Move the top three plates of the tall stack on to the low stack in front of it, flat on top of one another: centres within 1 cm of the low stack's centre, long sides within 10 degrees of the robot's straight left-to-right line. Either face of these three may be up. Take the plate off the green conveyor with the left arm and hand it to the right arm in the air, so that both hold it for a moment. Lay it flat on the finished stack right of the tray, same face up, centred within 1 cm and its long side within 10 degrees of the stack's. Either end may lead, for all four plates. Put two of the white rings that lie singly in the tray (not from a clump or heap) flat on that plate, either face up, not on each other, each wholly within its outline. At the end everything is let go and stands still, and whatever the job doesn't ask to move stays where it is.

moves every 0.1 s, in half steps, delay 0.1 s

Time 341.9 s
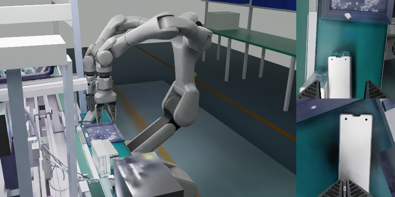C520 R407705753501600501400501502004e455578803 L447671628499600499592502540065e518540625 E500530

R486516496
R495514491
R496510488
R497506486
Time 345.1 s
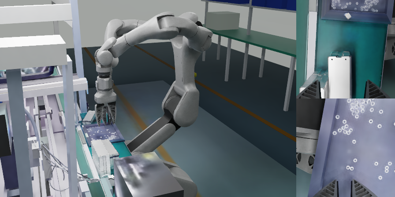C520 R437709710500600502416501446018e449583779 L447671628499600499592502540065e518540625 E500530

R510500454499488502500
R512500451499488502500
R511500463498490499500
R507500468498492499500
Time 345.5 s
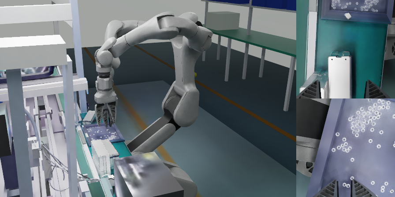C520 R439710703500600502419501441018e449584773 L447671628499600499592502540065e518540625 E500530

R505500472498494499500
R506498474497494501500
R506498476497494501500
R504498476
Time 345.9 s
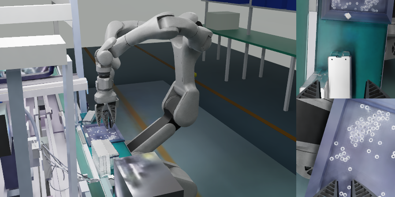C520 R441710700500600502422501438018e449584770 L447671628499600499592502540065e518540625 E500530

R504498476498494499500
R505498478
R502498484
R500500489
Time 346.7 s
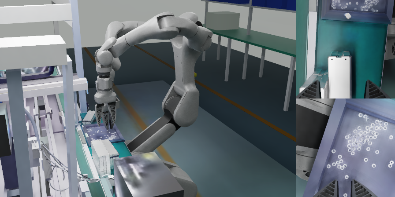C520 R441710697500600502423501436018e449584767 L447671628499600499592502540065e518540625 E500530

R500498496
hold
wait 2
R502506496
R500514494
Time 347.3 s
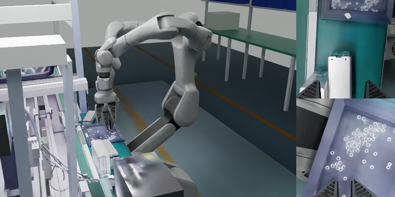C520 R441710696500600501423501436018e449585767 L447671628499600499592502540065e518540625 E500530

R500518496
R499520497
R499516497
R498514499
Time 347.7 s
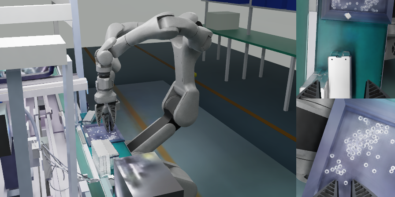C520 R442713695500600501423501436018e449587766 L447671628499600499592502540065e518540625 E500530

R498512499
R496510500
R496506500
R496504500
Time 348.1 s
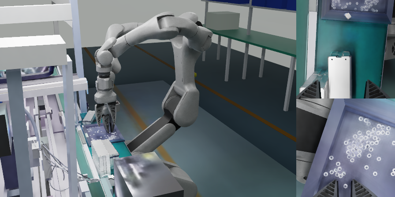C520 R442714695501600501423501436018e450588766 L447671628499600499592502540065e518540625 E500530

R497504501
R497504501
R497504503502500501488
R498502504502500501488
hold
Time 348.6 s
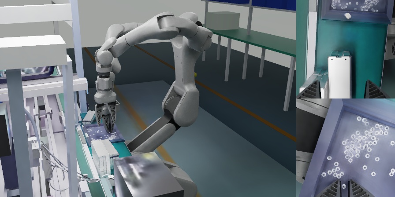C520 R441715694500600501424501436007e450588765 L447671628499600499592502540065e518540625 E500530

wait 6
R499498502
R499496502
R500494500
R499490497
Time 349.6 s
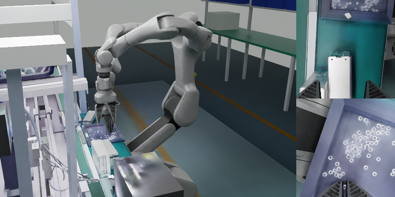C520 R442715695500600502424501435004e450588765 L447671628499600499592502540065e518540625 E500530

R499488497
R499490497
R501494498
R501496498
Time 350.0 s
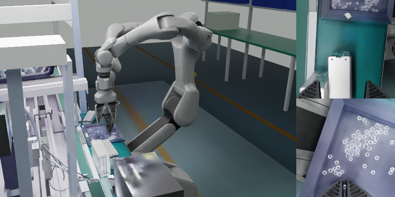C520 R441713695499600502424501435004e450587765 L447671628499600499592502540065e518540625 E500530

R501496498
R499496497
R501496498
R502498496
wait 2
R499488502
R497474503
R491472516498504499500
R486476529499508502500
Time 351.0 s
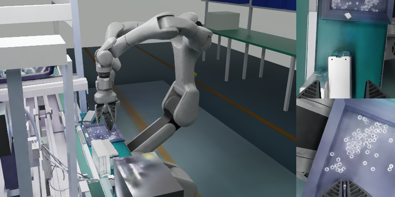C520 R441710696500600502424501436004e449585767 L447671628499600499592502540065e518540625 E500530

R482486549499514502500
R477494560499516502500
R475498570500518500500
R476500574500520500500
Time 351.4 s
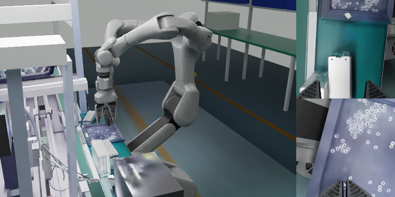C520 R439708705500600501418501443004e449583776 L447671628499600499592502540065e518540625 E500530

R476500574500520500500
R476500574502520501500
R476500572501520503500e513508564
R477500571499520502500e516510565
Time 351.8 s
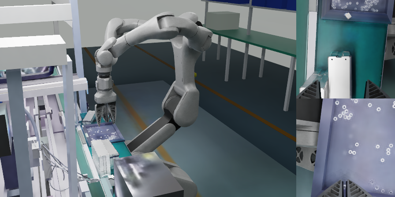C520 R435707719501600502411501454004e450582788 L447671628499600499592502540065e518540625 E500530

R475500570499520502500
R473500571499518502500
R472500573502518501500
R469500569499520502500
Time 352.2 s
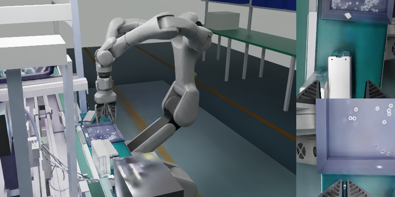C520 R431707733501600501406501466004e454583799 L447671628499600499592502540065e518540625 E500530

R464498565499520502500
R459498563499522502500
R447494554499522502500
R444496551500522500500
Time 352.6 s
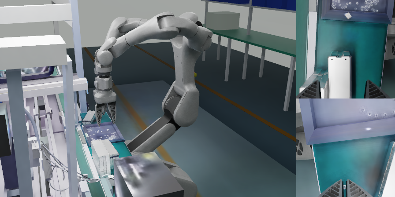C520 R424706746501600501402501481004e457583808 L447671628499600499592502540065e518540625 E500530

R440496545500522500500e508514512
R438496539500522500500e504516506
R440498536502522501500
R442498536502520501500
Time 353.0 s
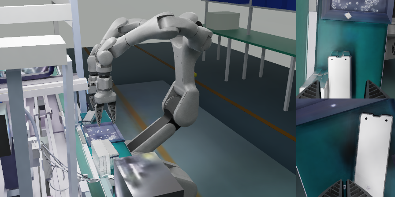C520 R412705754501600501400501497004e459584810 L447671628499600499592502540065e518540625 E500530

R458506524500512500500
R470516514500506500500
R486520503
R496516498
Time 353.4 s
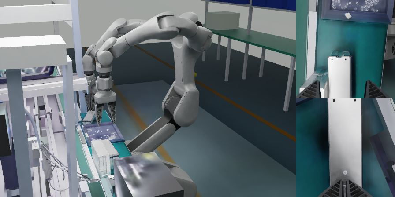C520 R405706759501600502400501505004e458585809 L447671628499600499592502540065e518540625 E500530

R500512496
R498508495
R496506494
R496504494
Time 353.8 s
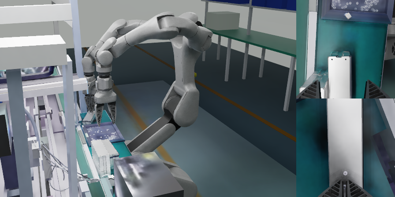C520 R405708760501600502400501505004e458586808 L447671628499600499592502540065e518540625 E500530

R496504494499500502516
R498502495499500502516
R500502496499498502510
hold
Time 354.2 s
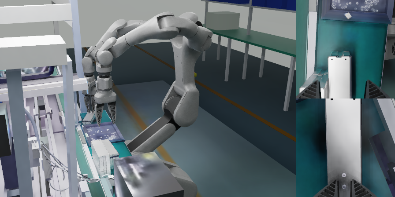C520 R404708759501600502400501505017e458586808 L447671628499600499592502540065e518540625 E500530

R497492501
R497480501
R506462507
R513448516
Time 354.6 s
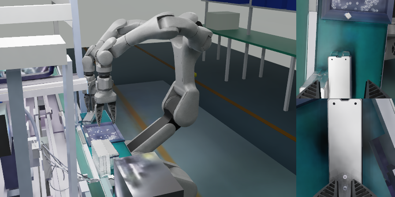C520 R405706758500600500400500504018e458585809 L447671628499600499592502540065e518540625 E500530

R522446526502502501532
R525448528500502500532
R528450531500500500518
R528450531
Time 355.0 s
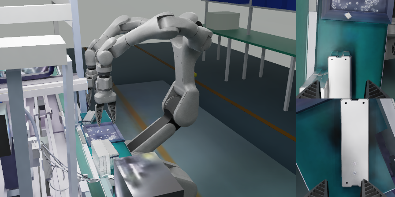C520 R410696761501600500400501505048e462581815 L447671628499600499592502540065e518540625 E500530

R516468520
R502486510
R499498508
R501500507
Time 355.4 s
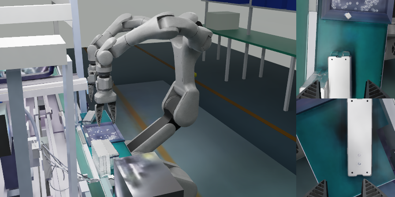C520 R413690764501600500400501505049e465579819 L447671628499600499592502540065e518540625 E500530

R501502507
R501502507
R500502506
R499500502
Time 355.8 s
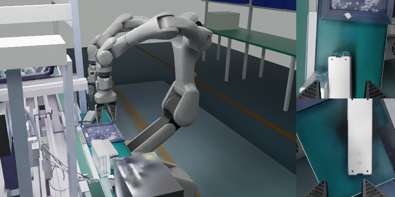C520 R413691764500600500400500505049e465579819 L447671628499600499592502540065e518540625 E500530

hold
hold
hold
hold
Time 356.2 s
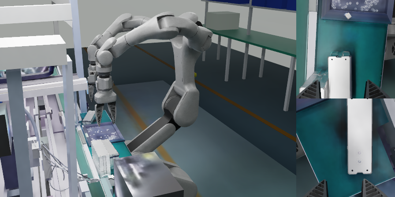C520 R413691765500600500400500505049e465579819 L447671628499600499592502540065e518540625 E500530

hold
hold
hold
hold
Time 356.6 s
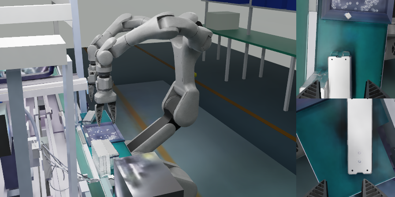C520 R413691765500600501400500505049e465579819 L447671628499600499592502540065e518540625 E500530

hold
hold
hold
hold
